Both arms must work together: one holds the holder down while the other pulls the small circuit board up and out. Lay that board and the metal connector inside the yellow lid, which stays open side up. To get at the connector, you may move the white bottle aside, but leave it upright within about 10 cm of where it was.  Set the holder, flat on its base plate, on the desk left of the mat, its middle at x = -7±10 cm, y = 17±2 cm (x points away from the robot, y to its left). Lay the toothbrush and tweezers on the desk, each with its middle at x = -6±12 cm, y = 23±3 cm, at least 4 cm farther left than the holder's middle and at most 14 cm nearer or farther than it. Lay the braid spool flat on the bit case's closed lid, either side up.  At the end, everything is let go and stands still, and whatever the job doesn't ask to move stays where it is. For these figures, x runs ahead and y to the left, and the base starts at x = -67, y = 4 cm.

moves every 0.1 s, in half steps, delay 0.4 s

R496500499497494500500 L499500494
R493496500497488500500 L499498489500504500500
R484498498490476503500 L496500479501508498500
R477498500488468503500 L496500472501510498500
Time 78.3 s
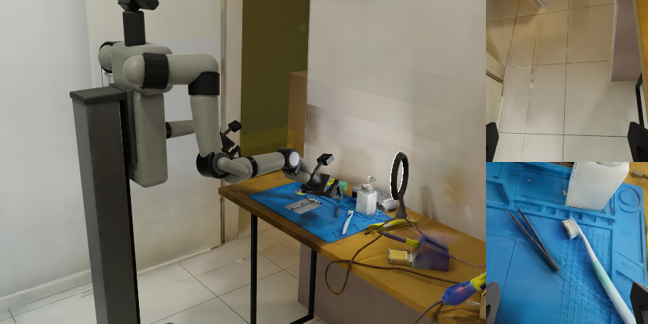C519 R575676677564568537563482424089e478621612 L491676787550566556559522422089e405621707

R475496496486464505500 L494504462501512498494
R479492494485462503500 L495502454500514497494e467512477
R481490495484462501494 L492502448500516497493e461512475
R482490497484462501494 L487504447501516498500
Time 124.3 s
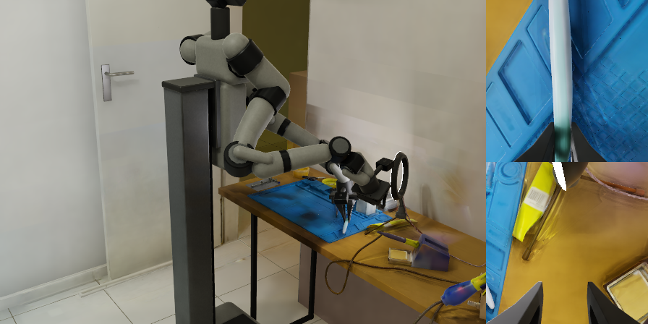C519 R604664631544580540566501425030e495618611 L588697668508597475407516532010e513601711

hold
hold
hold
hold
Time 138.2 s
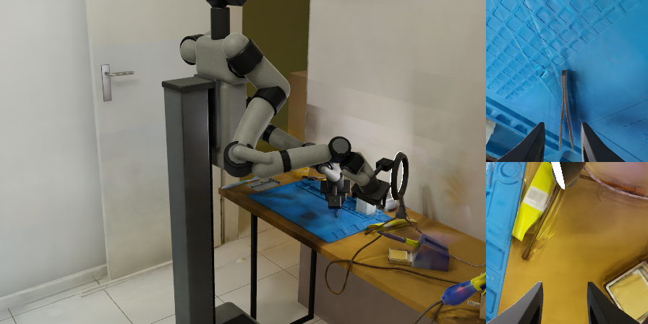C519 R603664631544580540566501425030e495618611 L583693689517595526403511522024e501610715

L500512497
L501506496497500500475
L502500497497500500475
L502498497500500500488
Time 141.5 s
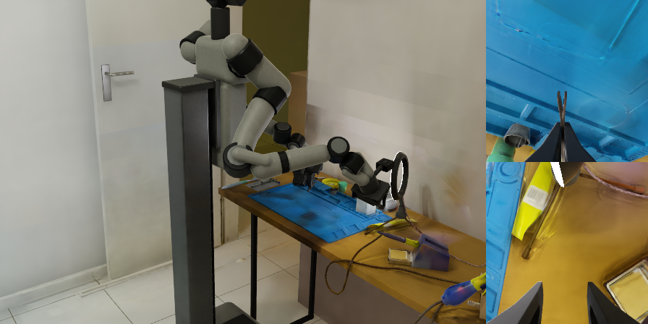C519 R603664631544580540566501425030e495620615 L562686721519595523411507545002e480604754

L469502547500508503498
L471498548499512502498
L461498571502512501498
L468500554503506502498
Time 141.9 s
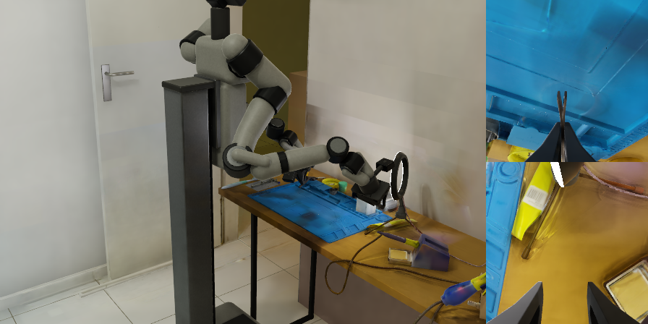C519 R603664631544580540566501425030e495621617 L556686731520595523415505553002e475599761

R498502509500502500500 L472498549500508503498
R498506519501502498500e494512528 L471498548499512502498
R496508525502504497500e491514531 L459498572500512503498
R497506513 L471498554503506502498
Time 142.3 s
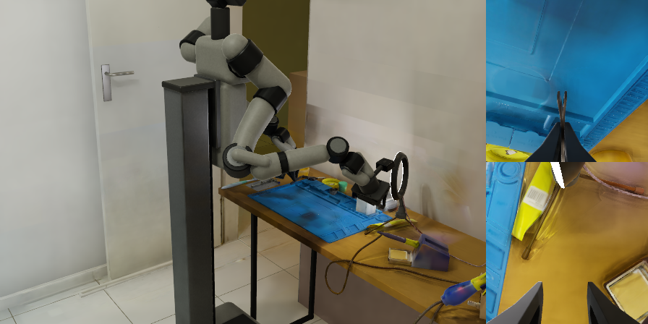C519 R603664631544580540566501425030e494622617 L550687741521595522419504559002e470593766

R498510526502504497510 L474498550502506501498
R495516539501504496510 L468500554499512502498
R493520555504504495506 L457500575502514504498
R498510526 L471498561505506504498
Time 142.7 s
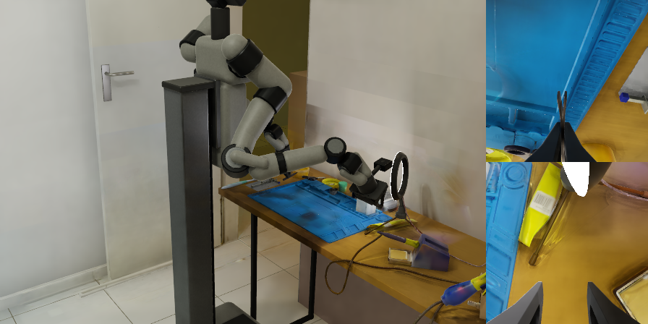C519 R603665635545579540565501424030e493623621 L545687751521596520425503566002e466587770

R495514529502506497509 L477496553504506501498
R494518544502506494509e484510538 L471498554500512500498
R491524564505504494506e480512545 L458500574503512502498
R496516532501506496500 L468500561505506504498
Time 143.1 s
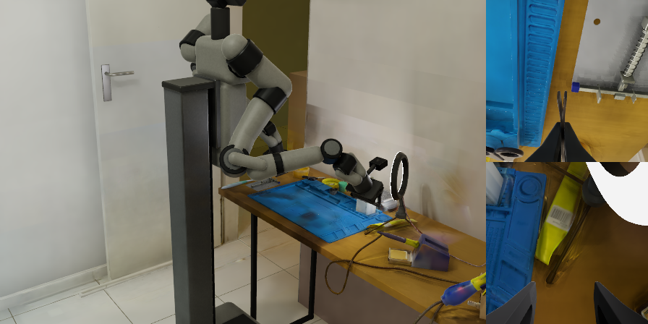C519 R602667643548577541564501423039e492625624 L539687758521596517430503571002e463582773

R494516534501506496510 L475502549502506501498
R492520550502506494509 L476508547500510500498
R487526563505504496506 L466510560503510502498
R490526553504506495509 L476518545503506502498
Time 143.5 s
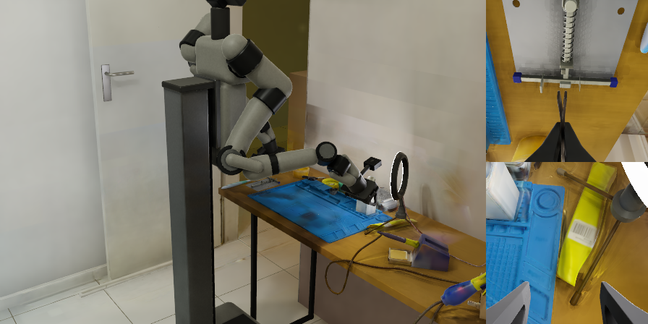C519 R601671654552574543563501422048e489626631 L533687770521596517435501576002e460577775

R491528554502508494509 L491526518
R488530559504508495506 L502530504
R490530553502508497508 L502532491
R490530555504506495508 L501532496
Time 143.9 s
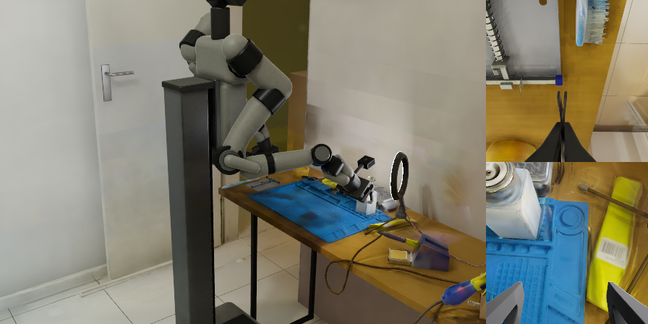C519 R600674665556571543561501421058e487627637 L528689779522596517440499580002e459576775

R493524542502504497505 L501522498
R495518526 L502514497
R498514519500504497500 L504510498
R498510516 L506506502500498497517
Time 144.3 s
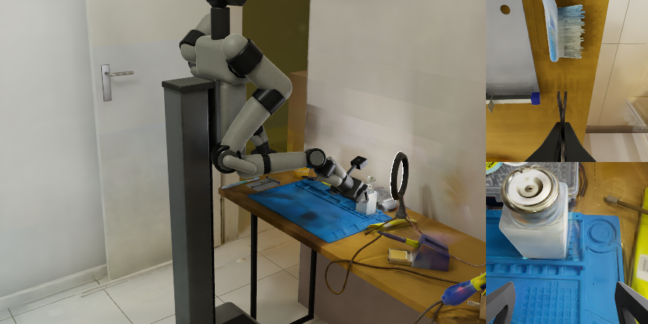C519 R599678678560567543558501418070e485628642 L527695781521596517441499581002e461579774

R498506503 L504502501500498497517
R500504493 L501502498500500497514
R500504493
R500504493
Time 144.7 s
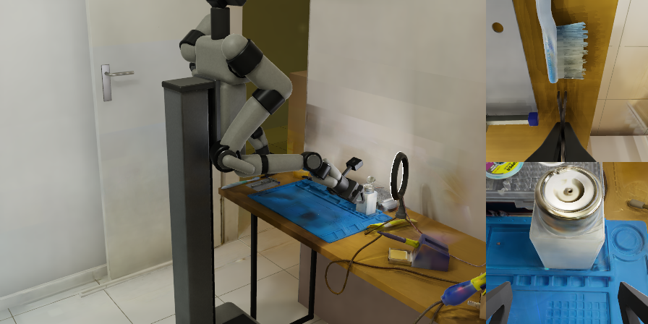C519 R597681685562565544557501418072e485628646 L527698781521596517441499581003e462581773

R500504493
R499504494
R498504496 L496492505
R500504497 L493482510
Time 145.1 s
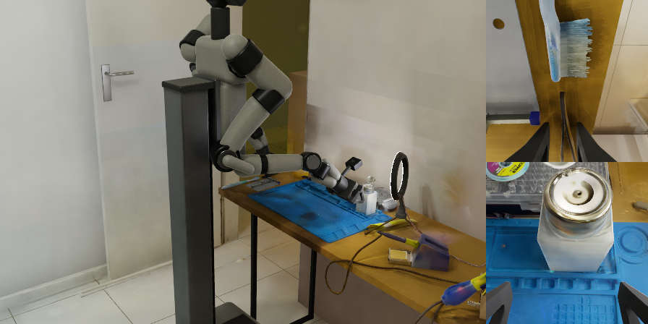C519 R597681685562565544557501418072e485628646 L528698781522596516441500581018e462582773

L491464511
Re505500486 L494450511
Re504500485 L495446506500500503500
L494452505
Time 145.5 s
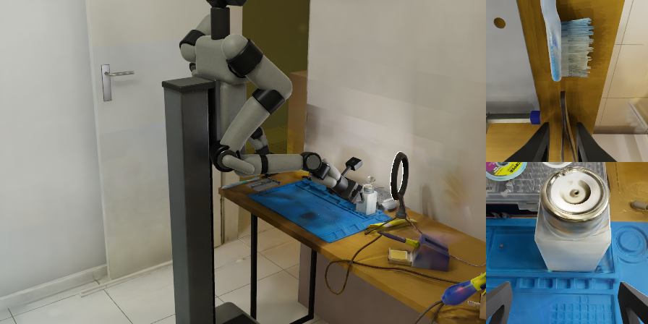C519 R597681685563565544557501418072e485628646 L527697781523596516441500581018e461581774

L493460502499500504500
L492468501
L492474501498498506500
L492482501
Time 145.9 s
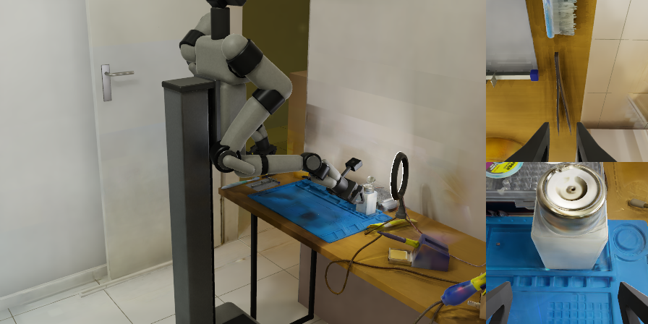C519 R597682684563565543556500417072e485628645 L528688782524596516441501581018e459575776

L494486501
L494486501
Re505500486 L493484500
Re505500486 L494484498
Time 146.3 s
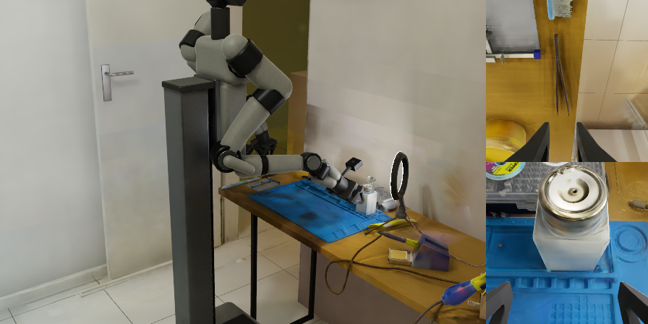C519 R598682685563565543556501417072e485628645 L527682783522596515441501581018e457570777

L494484498499502504500
L491490498
L493496500
L491500498
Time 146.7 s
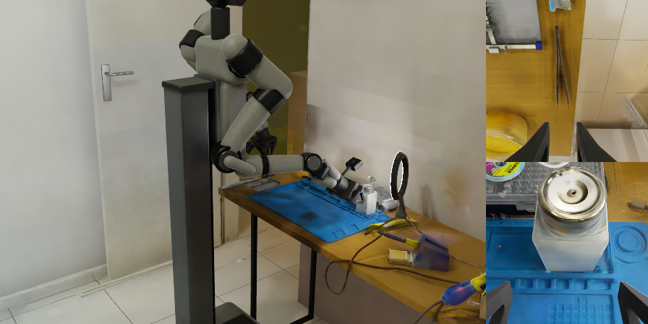C519 R598681685563564543556501417072e485628644 L528679783522596515441501580018e457568777

L492502497
L492502497
L494502498
L494500498
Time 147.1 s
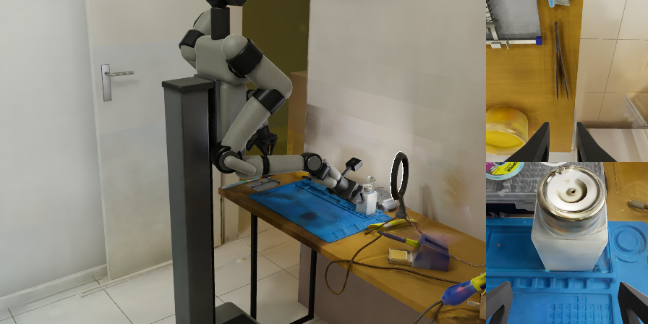C519 R598682685563565543556500417072e486628643 L528678783521597515441500581018e456567777

hold
hold
hold
hold
R512502507
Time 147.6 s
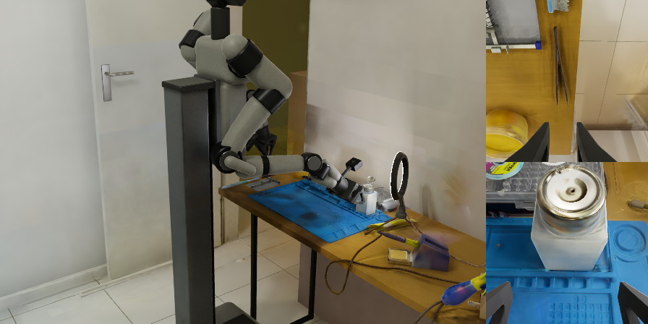C519 R598682684563565543556501417072e486628643 L527678783520597515441500581018e456567777

R526506512
R538506519
R537502521
R528500516
R523500513
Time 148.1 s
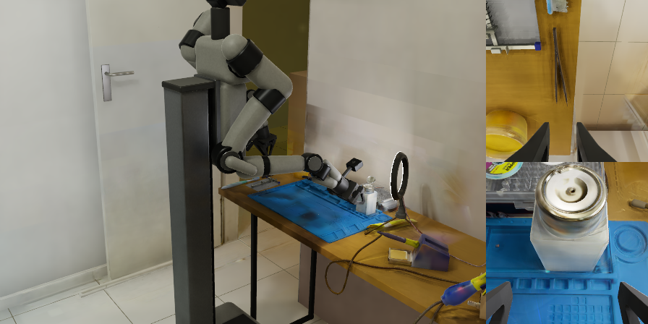C519 R599682685563565543556501417072e487628643 L527678783520597515441500581018e456567777

R520504510
R518502509
R517498508
R515500507
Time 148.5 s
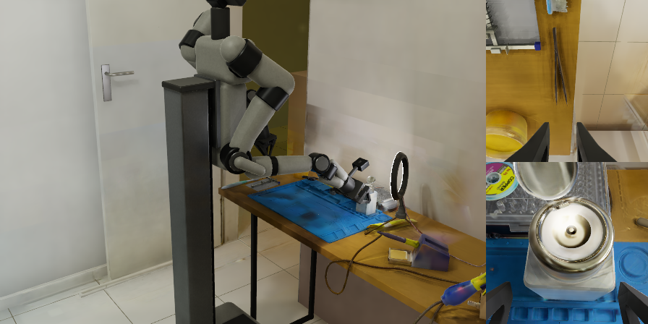C519 R605683689562565544557501418072e493629646 L527678783520597515441500581018e456567777

R515500507
R515500507
R516500505
R510500503498502499470
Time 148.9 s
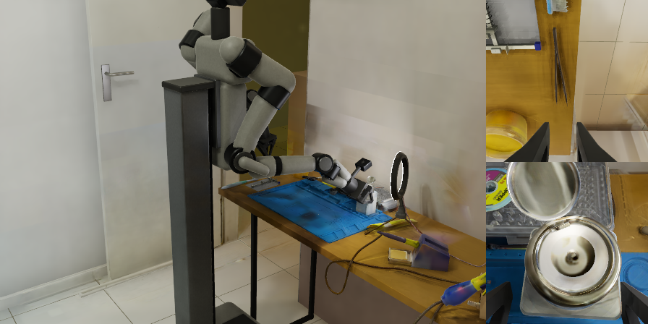C519 R607684691562565544557502418072e497630647 L527678783520597515441500581018e456567777

R507498498498502499470
R504496498498500499482
R504496498498500499491
R504496498500500497491
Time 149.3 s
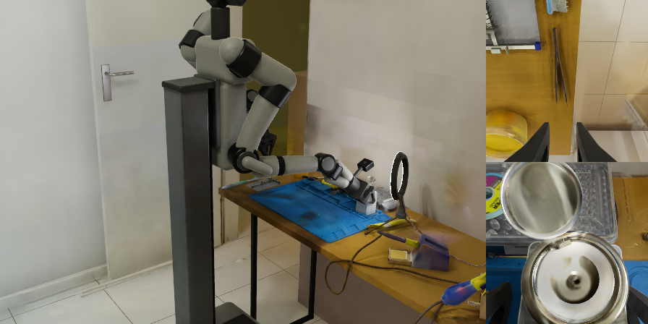C519 R609685693562565544556502417066e499630649 L527678783520597515441500581018e456567777

R503496500498500499491
R501498498
hold
hold
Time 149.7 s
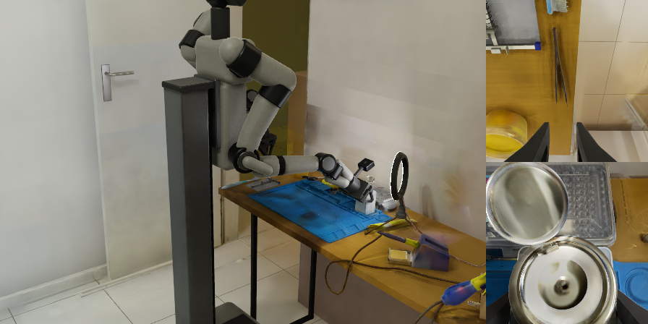C519 R610685693562565543556502417052e499630649 L527678783520597515441500581018e456567777

hold
R500486500
R500474500
R502470484
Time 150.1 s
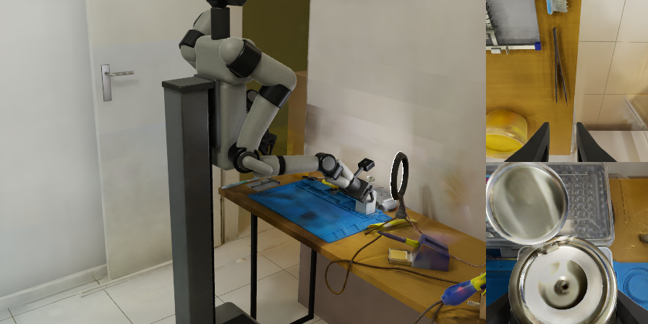C519 R610685692562565543556501417052e499630649 L527678783520597515441500581018e456567777

R501478466
R503490447
R501498440
R499500469
R500496474
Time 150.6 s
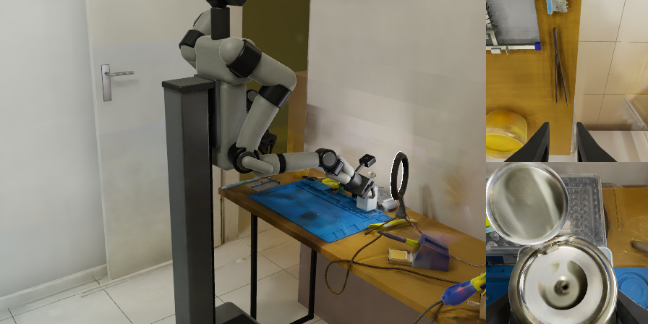C519 R611681691563565543556501417052e499630649 L527678783520597515441500581018e456567777

R502492474
R506492466
R505494481
R500498493
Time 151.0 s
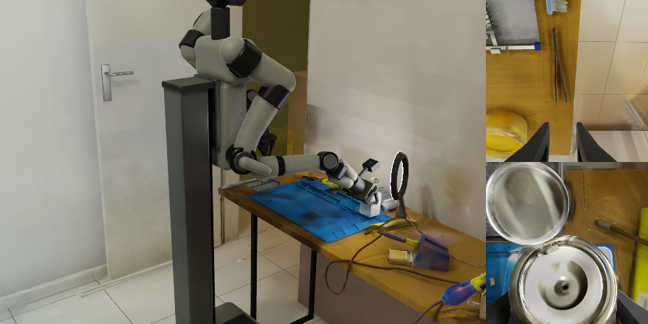C519 R610681680562567541555500416052e497630645 L527678783520597515441500581018e456567777

R502500491
R502504484
R501504488
R502500494
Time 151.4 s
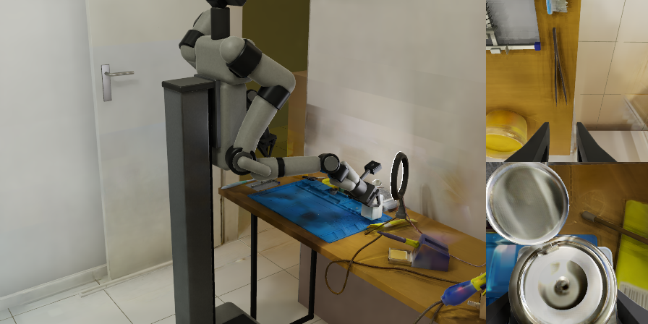C519 R611681675562567541555501416052e497630643 L527678783520597515441500581018e456567777

R501504498
R500508503
R501508506
R502502504502498497524
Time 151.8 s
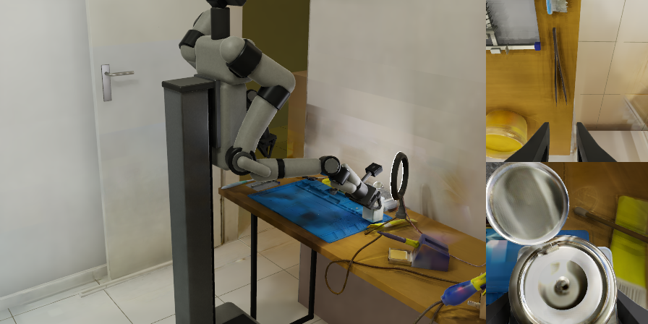C519 R611682672562567541555501416052e497630642 L527678783520597515441500581018e456567777

R504498505502498497524
R502498504503500500518
hold
hold
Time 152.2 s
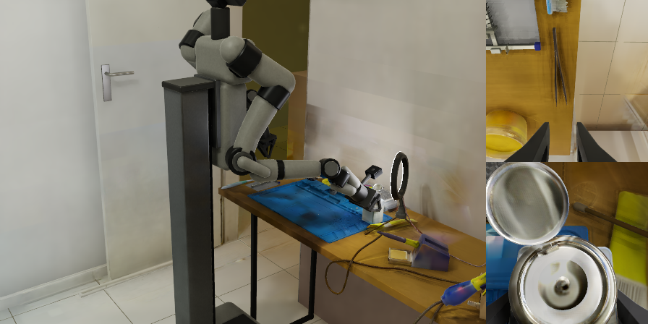C519 R611684671562566542555500417054e497630642 L527678783520597515441500581018e456567777

hold
hold
hold
hold
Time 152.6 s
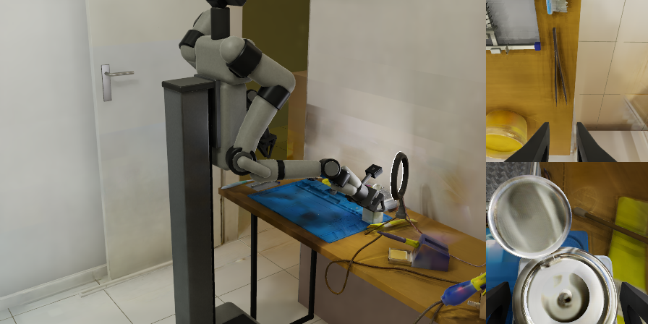C519 R612683672563565542556500417075e497630642 L527678783520597515441500581018e456567777

hold
hold
R486496489
R471492478
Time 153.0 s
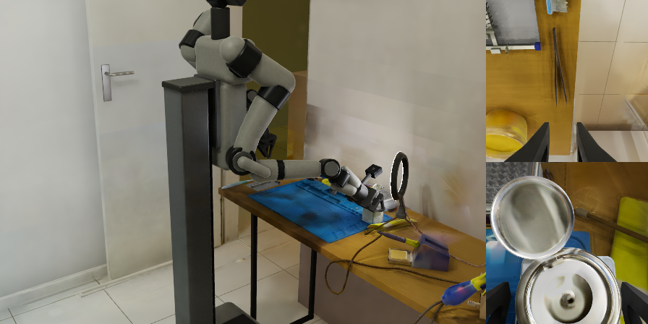C519 R612683672563565543556501417075e496629642 L527678783520597515441500581018e456567777

R454490465
R445494460
R431492472499498502493
R423490486500498500493
R429496521502498501472
R438502551503500502477
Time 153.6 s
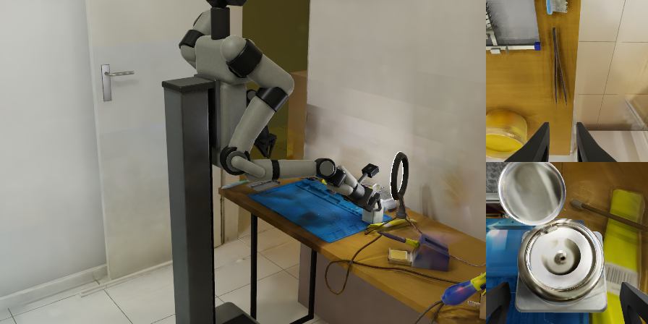C519 R607681668563565542555501417075e491628639 L527678783520597515441500581018e456567777

R448500564502500501488
R471496531
R473514532494492505485
R472524544487484510484
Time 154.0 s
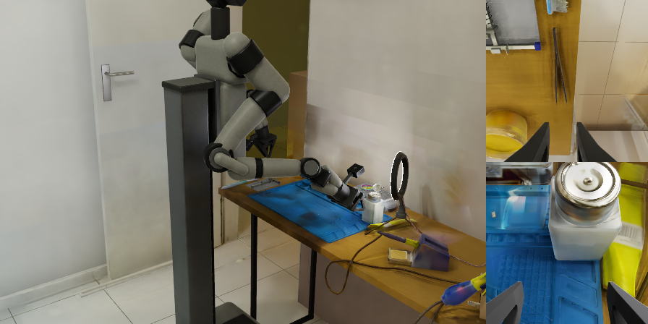C519 R593680667562565543556501417049e479625637 L527678783520597515441500581018e456567777

R473520552491484511491e523502470
R500524546490482510494e551512473
R513536548487478513493
R536534555492484507492
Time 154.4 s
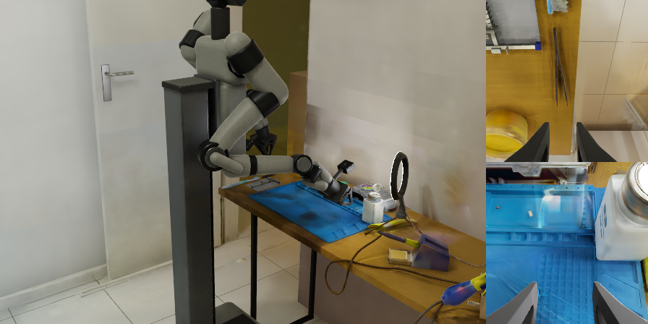C519 R587681676560567544558501419032e477624637 L527678783520597515441500581018e456567777

R552518547497492500500
R539512528
R532506527
R528510526
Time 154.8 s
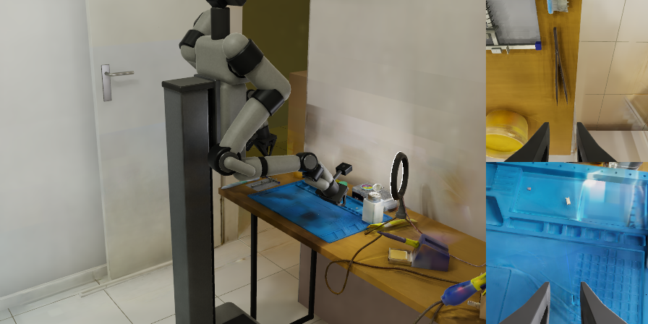C519 R587687685548575546568501426019e486626633 L527678783520597515441500581018e456567777

R525514524
R526502522e528504509
R519500517e522502504
R514502518501498498495
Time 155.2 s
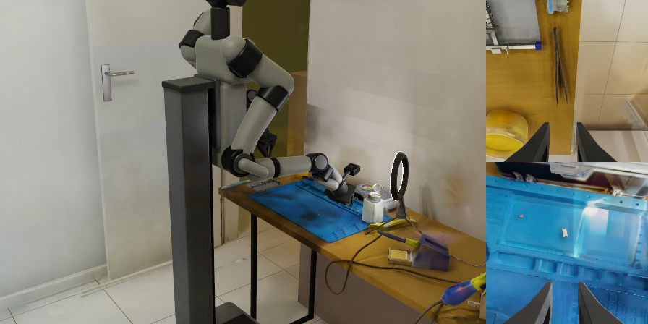C519 R594691690547576546569501428017e495629637 L527678783520597515441500581018e456567777

R511504516501498498495
R511502516
R509500517
R509502517
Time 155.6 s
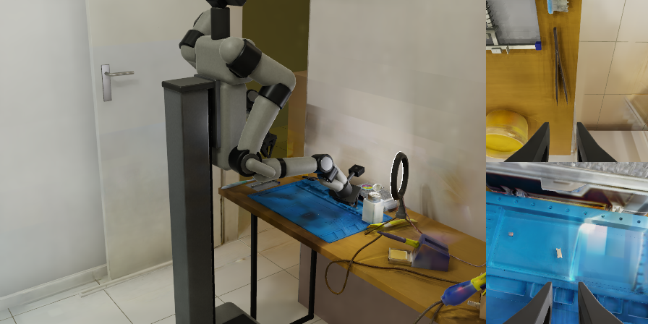C519 R599692693547576545569500427016e500629639 L527678783520597515441500581018e456567777

R506502515
R503498512
R500496510
R498498509
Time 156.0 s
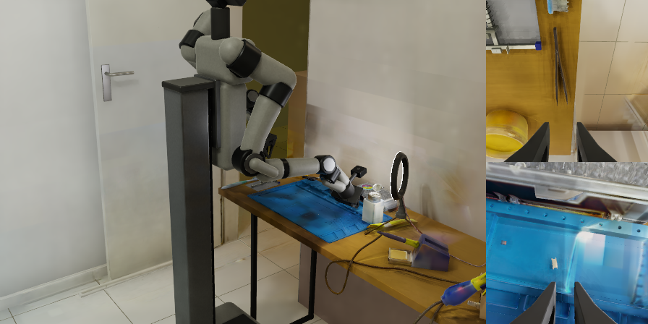C519 R601694694547576545569500428012e503630640 L527678783520597515441500581018e456567777

R498498509
R498498509
R498498506
hold
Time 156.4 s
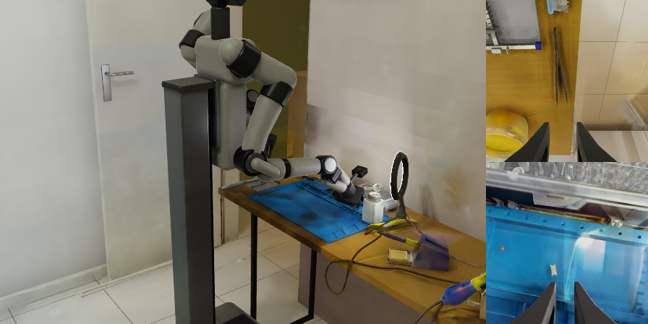C519 R602694694547576545569500428012e504630641 L527678783520597515441500581018e456567777

hold
hold
hold
R502502504500496500500
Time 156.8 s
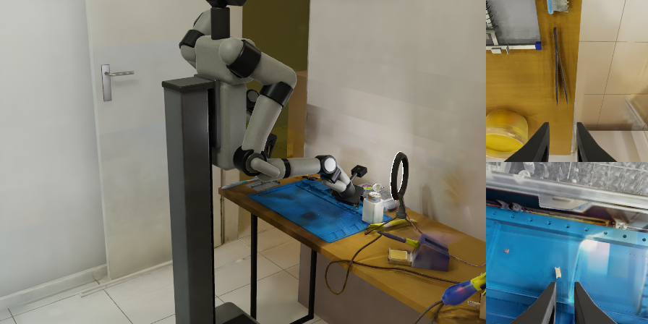C519 R602694695547575546569500428012e504630641 L527678783520597515441500581018e456567777

R504504508500492500500
R509504514500488500500
R508502516502484501500
R507502513500486500500
R506506509499490502500
R503512510499492502500
R502510504
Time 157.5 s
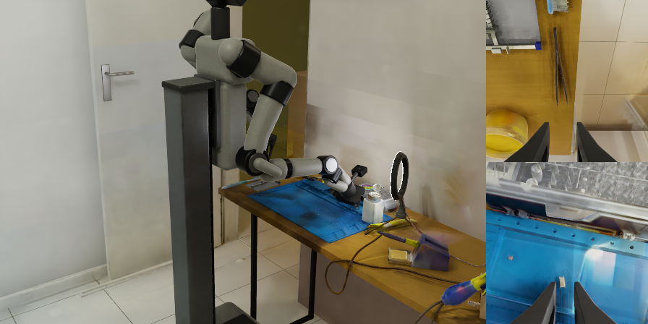C519 R603694698545575549573501432012e506630640 L527678783520597515441500581018e456567777

R500506500
R500504500
R500506500
R500506500
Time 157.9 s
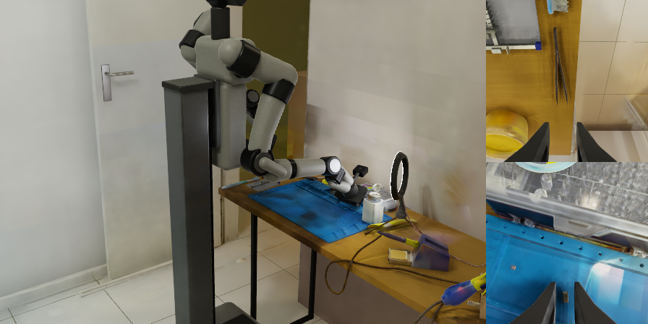C519 R604695700542575551577501436012e509629640 L527678783520597515441500581018e456567777

R500506500
R500504500
hold
hold
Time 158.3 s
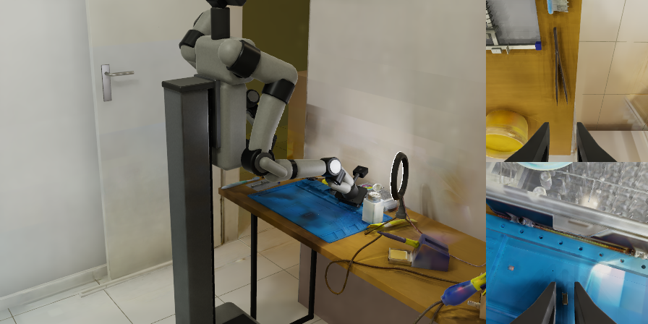C519 R604696700542575551577501436012e510629640 L527678783520597515441500581018e456567777

hold
hold
hold
hold
R500502500
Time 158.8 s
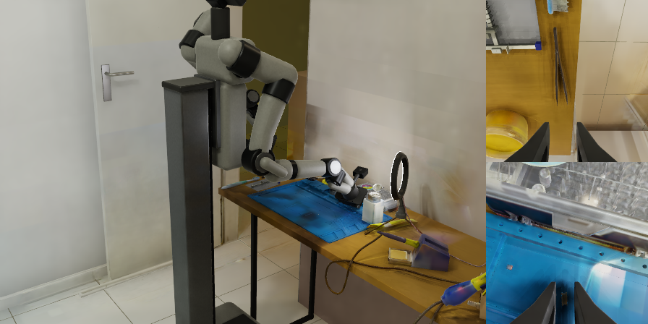C519 R604696700542575551577501436012e510629640 L527678783520597515441500581018e456567777

R500504500
hold
R500502500
R500502500500500500495
R500502500500500500495
R500502500500500500495
